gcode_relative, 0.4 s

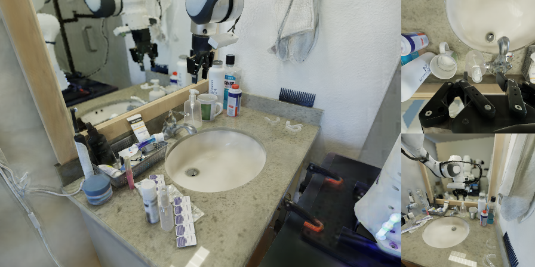R 671 -102 229, 11 -2 -99, -5 100 -3, 60. Camera 110 572 500, 55 -67 -51, -77 -64 0

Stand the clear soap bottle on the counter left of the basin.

G91 G1 X8.7 Y0.3 Z-15.9 A0.0 B0.0 C0.1 S60.3
